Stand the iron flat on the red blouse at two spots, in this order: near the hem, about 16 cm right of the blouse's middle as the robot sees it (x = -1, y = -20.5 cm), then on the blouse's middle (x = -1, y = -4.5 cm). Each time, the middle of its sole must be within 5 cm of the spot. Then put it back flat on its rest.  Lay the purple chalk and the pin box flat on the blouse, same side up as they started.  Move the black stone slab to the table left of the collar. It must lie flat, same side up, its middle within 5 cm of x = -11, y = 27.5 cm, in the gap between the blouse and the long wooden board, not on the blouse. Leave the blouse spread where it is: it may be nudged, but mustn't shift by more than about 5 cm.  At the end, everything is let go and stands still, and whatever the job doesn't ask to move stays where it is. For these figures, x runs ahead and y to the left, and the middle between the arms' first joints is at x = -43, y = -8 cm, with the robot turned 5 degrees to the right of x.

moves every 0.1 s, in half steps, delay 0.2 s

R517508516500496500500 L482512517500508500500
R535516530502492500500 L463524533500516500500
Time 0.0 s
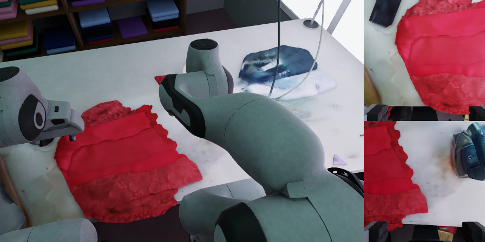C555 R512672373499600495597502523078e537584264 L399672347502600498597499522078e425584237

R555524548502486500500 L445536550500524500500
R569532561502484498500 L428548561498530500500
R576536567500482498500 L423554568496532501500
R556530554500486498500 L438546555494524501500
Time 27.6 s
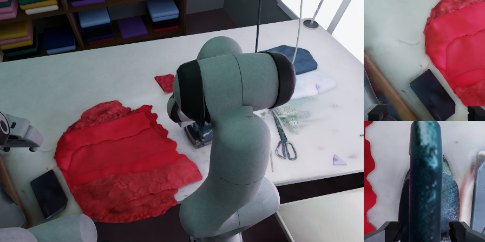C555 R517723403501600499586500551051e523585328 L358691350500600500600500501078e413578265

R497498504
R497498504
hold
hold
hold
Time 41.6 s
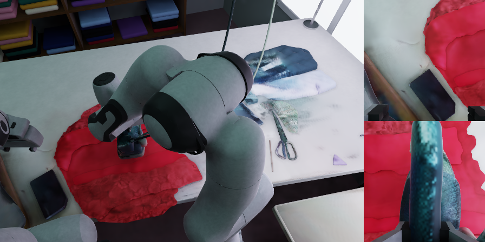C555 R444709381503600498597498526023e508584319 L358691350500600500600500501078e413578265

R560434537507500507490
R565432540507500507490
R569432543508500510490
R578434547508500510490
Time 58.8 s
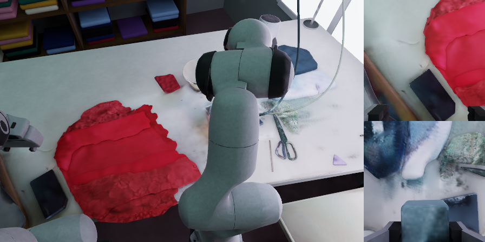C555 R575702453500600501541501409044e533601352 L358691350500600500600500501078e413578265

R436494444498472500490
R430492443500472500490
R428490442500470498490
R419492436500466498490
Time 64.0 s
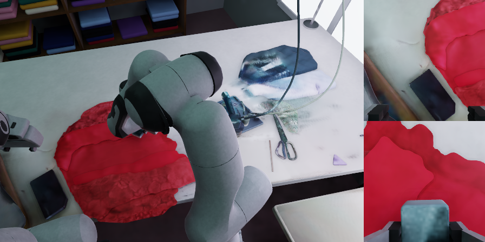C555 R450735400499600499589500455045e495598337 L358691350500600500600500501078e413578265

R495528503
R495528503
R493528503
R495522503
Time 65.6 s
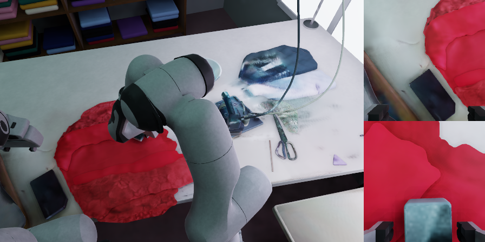C555 R449741400500600500589500455067e492602340 L358691350500600500600500501078e413578265

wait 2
R500470498
R502442498
R526404493
R553374482
R580384468
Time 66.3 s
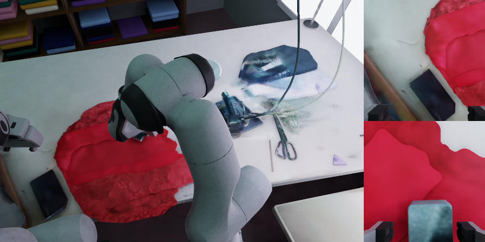C555 R449738402500600502589501455067e494600338 L358691350500600500600500501078e413578265

R601404457
R611430449494496499500
R591456453494496499500
R589464455494494499500
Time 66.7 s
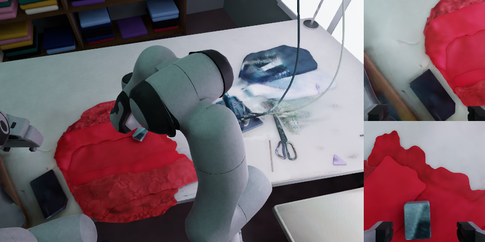C555 R459724401500600502588501453067e501592331 L358691350500600500600500501078e413578265

R589464457494494501500
R597460457496494501500
R583464462496496501500
R586460461
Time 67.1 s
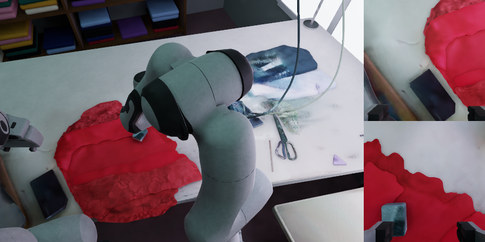C555 R470720397501600501588500453067e508587326 L358691350500600500600500501078e413578265

R588458459496494501500
R597458457496494501500
R579464461496494501500
R582462460
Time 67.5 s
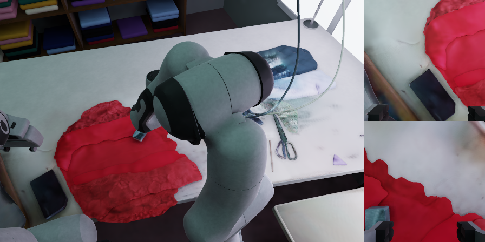C555 R481716395501600501588500453067e515583320 L358691350500600500600500501078e413578265

R584460458496494501500
R595458456
R579464461
R582464460
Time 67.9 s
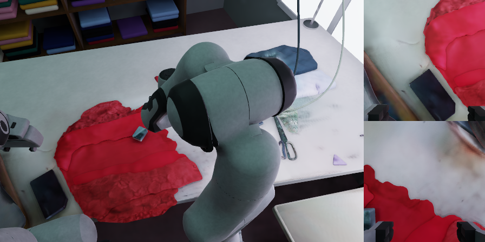C555 R492712392501600501589500453067e521580314 L358691350500600500600500501078e413578265

R584466458
R594466458
R579470463
R581472464
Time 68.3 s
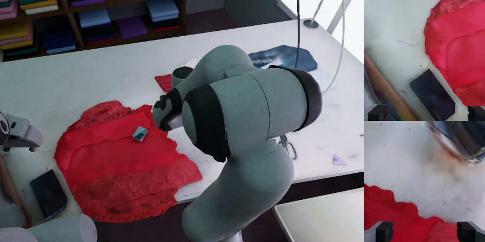C555 R504708390501600501589499454067e528579308 L358691350500600500600500501078e413578265

R583472462
R594472462
R577478465
R579478465
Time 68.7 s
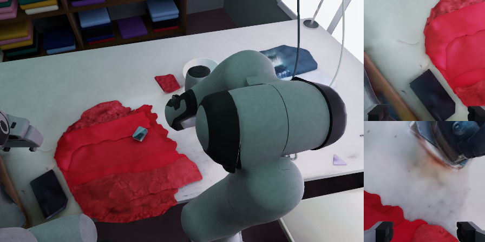C555 R515705388501600500589499454067e533578301 L358691350500600500600500501078e413578265

R583480466
R593482466498494502500
R576484469
R578486469498494502500
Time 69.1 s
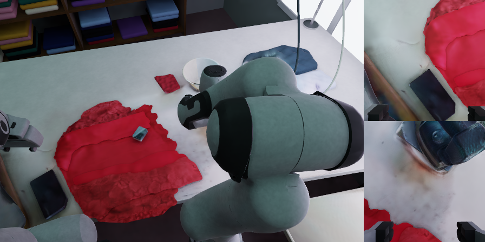C555 R527703386501600500589499454067e537578296 L358691350500600500600500501078e413578265

R580488469498494502500
R592490470498494502500
R573492472497494504500
R577494473497494504500
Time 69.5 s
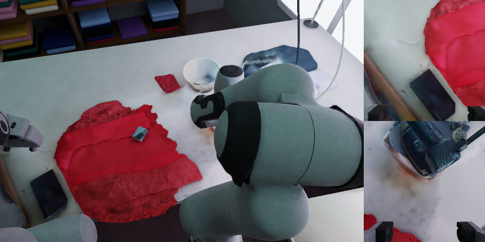C555 R539702384502600501589499454067e539578292 L358691350500600500600500501078e413578265

R579496475497492504500
R590496478498492502500
R575494483498494502500
R579496486498494502505
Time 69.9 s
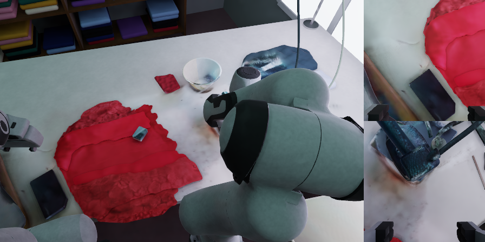C555 R551702382501600501589500455067e540578290 L358691350500600500600500501078e413578265

R582498488498494502505
R594502489496492501500
R578502489496494499500
R582506488496494499500
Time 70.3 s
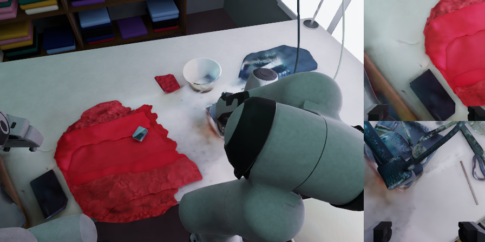C555 R562701381500600502589501455070e542578290 L358691350500600500600500501078e413578265

R584510489496494499500
R596512489496492501500
R579510492496494501500
R581512492496494501500
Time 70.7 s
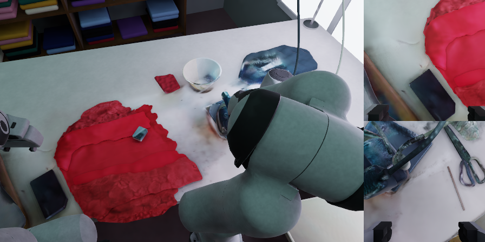C555 R574702380501600501590500456070e542579293 L358691350500600500600500501078e413578265

R581516492
R592520490
R575518493
R579520492
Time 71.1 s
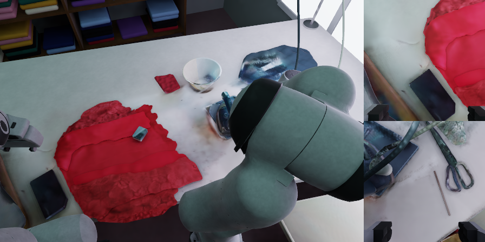C555 R586703379501600500590499457070e543579298 L358691350500600500600500501078e413578265

R581522492
R592526490
R575522491
R580526488
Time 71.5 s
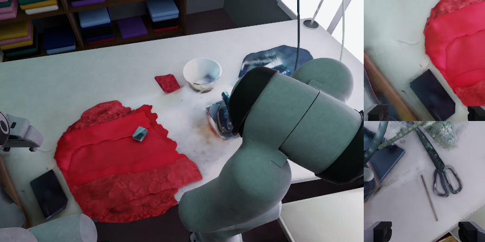C555 R597705378500600500590500457070e543579305 L358691350500600500600500501078e413578265

R582530488
R593532486
R576528487
R578532488
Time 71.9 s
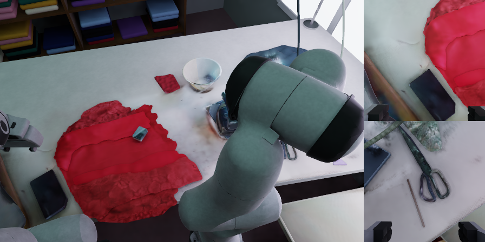C555 R609707376500600500590500457070e543581315 L358691350500600500600500501078e413578265

R578536489
R584540489
R569536490
R571538490
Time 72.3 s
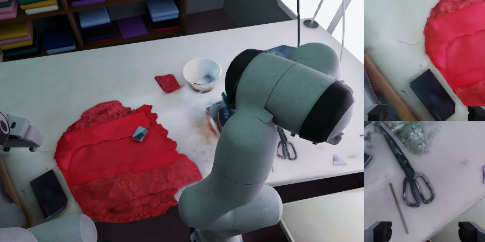C555 R621710374502600500590499457070e545585324 L358691350500600500600500501078e413578265

R573540493501496504500
R582542490501496506500
R567536493501496506500
R569538492500496508500
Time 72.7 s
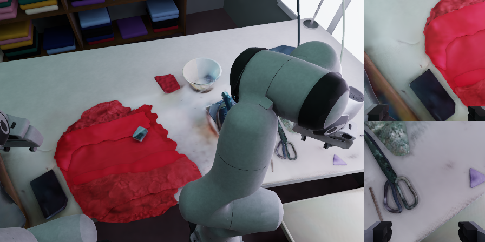C555 R632714371503600499590497457070e549589332 L358691350500600500600500501078e413578265

R571540494502496509500
R579542494502496509500
R564536495502496509500
R568538496502496509500
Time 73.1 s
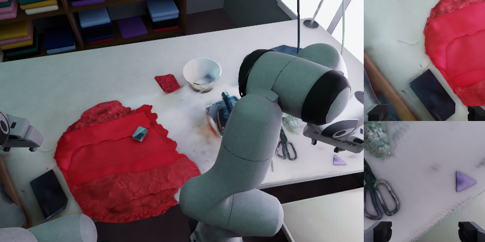C555 R643718369504600499590496457070e555595338 L358691350500600500600500501078e413578265

R566538497504496509500
R566536499504496509500
R562536498504496509500
R545530501505496507500
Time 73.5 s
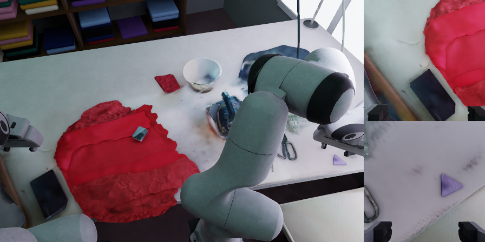C555 R654722367503600498590496457070e561600341 L358691350500600500600500501078e413578265

R536526503507496507500
R527524506507496507500
R523520507506498509500
R519518506506498509500
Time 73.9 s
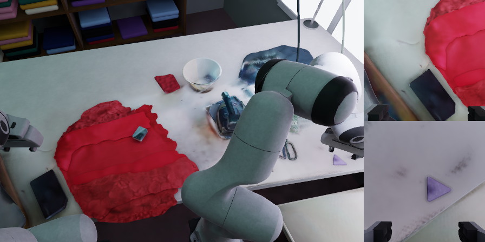C555 R661724365504600497591495458070e566605343 L358691350500600500600500501078e413578265

R517516506506498509500
R515516505507496507500
R515516505507496507500
R514516503509496508500
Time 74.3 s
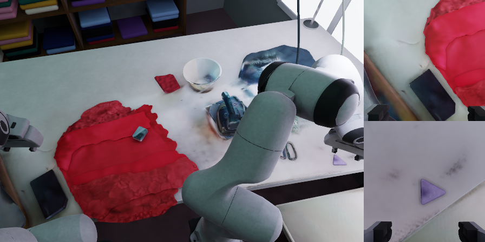C555 R664726365504600496590495457070e568607344 L358691350500600500600500501078e413578265

R507516504508498510500
R503514505508498510500
R499510506506498509500
R496508509507496507500
